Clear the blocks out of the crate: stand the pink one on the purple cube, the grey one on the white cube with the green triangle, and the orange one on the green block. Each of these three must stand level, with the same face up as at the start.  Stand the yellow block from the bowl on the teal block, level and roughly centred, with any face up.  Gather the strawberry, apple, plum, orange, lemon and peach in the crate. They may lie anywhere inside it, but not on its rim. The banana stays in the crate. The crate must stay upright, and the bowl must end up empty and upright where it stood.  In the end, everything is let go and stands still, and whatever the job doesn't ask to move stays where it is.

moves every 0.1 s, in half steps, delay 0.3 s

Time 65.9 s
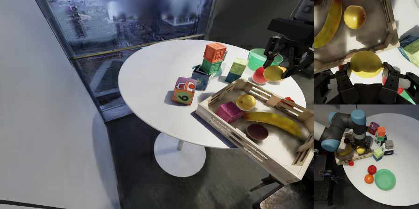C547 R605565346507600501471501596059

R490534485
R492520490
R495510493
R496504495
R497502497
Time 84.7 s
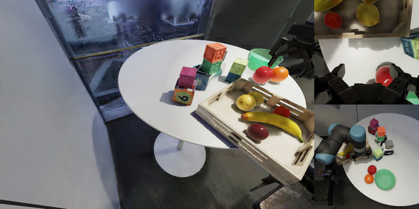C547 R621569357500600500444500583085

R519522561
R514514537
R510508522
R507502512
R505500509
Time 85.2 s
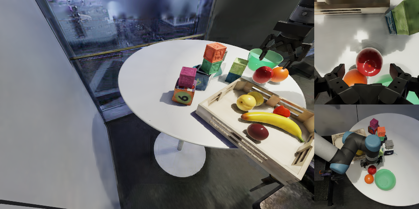C547 R625572375500600500444500583085

R505498507
R504498505
R503498503
hold
hold
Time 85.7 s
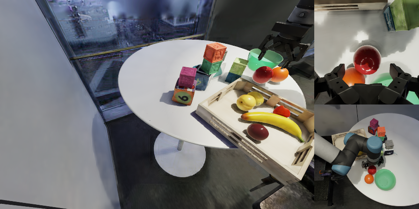C547 R626573377500600500444500583085

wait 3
R503524501
R508548503
R508574503
R507592502
R504588500
R502578499
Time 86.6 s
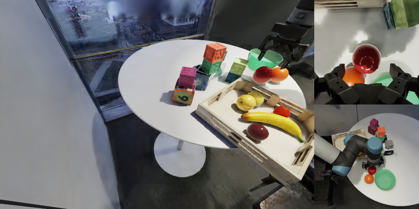C547 R627575378500600501444500583085

R501556497498502501495
R501538497498502501495
R500522496498502501491
R500512496498500501491
R499506496498500501460
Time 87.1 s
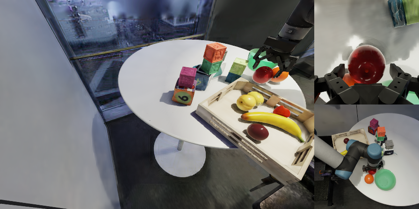C547 R627586378500600501444500583085

R499504496500500500460
R499500496500500500460
R499496496500500500460
R494464496500500500460
R488436496498500501460
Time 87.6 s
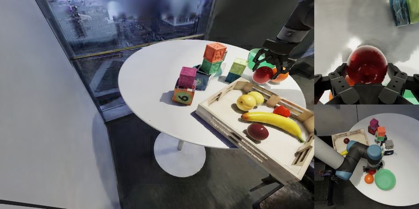C547 R628588378500600500444500583072

R458414463500500500460
R427400432500500500460
R396400396
R375406368
R362416351
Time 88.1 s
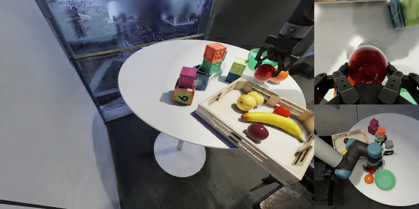C547 R626583377500600500445500583066

R354424342
R348434337
R345442334
R341456336
R339466336
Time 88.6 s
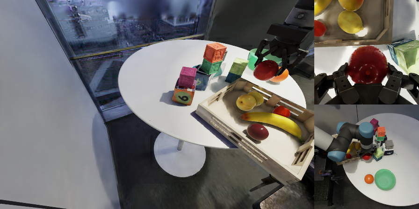C547 R608570358500600500445500583066

R334488340
R332508346
R350536375
R367560405
R403568441
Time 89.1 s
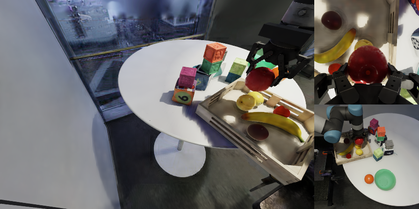C547 R584564334500600500445501583066

R430568469
R458550484
R476532492
R488518496
R492508497
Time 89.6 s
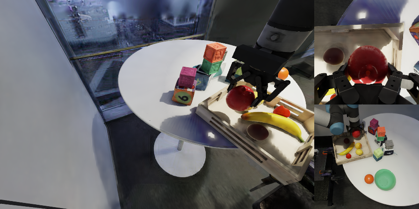C547 R566572321500600500445500583066

R495504498
R497500497
hold
hold
hold
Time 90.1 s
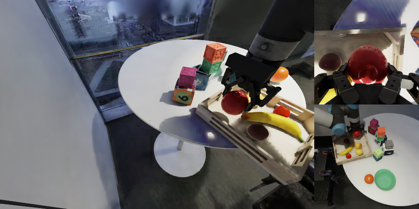C547 R564575321500600500445500583066

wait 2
R506518504
R510536509
R508550510
R508558510
R505554507
R504546505
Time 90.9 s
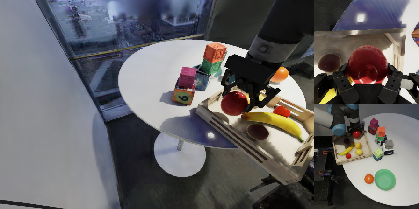C547 R564577321500600500444500583066

R503534503
R503524503
R503514503500500500519
R503508503500500500519
R503480503500500500519
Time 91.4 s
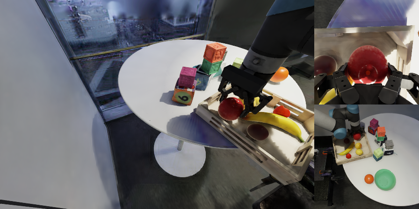C547 R565584321500600500444500583066

R503454503500500500519
R530424523500518500518
R557400543500534500500
R595406571500560500500
R627420593500580500500
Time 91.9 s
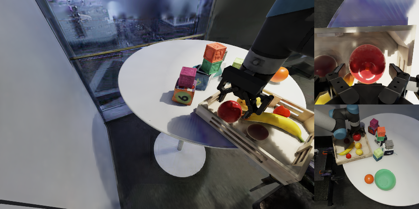C547 R565583321500600500444500583084

R644442603501594502500
R653460609501604502500
R651474609503610501500
R648482606502612499500
R644488603502614499500
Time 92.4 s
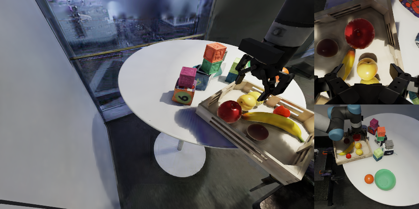C547 R579571331500600499472501596085

R642494602500614500500
R641498600500614500500
R643502600500614500500
R646506603500614500500
R649508604500614500500
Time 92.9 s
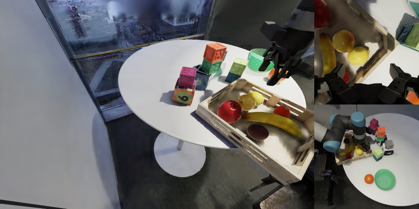C547 R601569347500600500529500596085

R658512611500612500500
R664514617500610500500
R655516608500596500500
R642516598500580500500
R613516577500560500500
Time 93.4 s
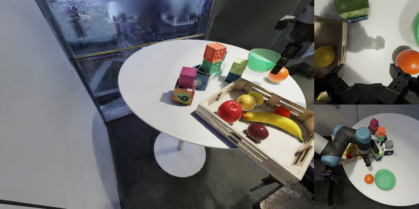C547 R622570362500600500578500563085

R589514560500542500500
R558510540500526500500
R538506526500516500500
R521504516500508500500
R512502508
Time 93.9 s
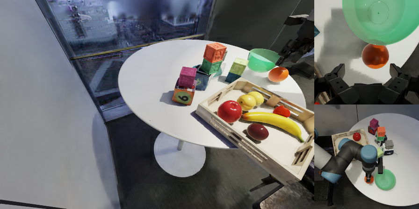C547 R641572375500600500596500529085

R507500506
R504500505
R503500503
hold
hold
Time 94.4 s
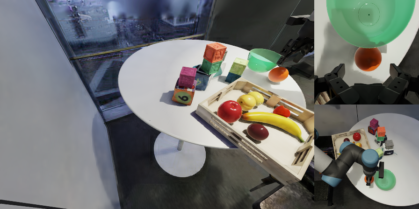C547 R645573377500600500597500524085

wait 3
R500524500
R499548498
R499572498
R501590497
R501584497
R501574497
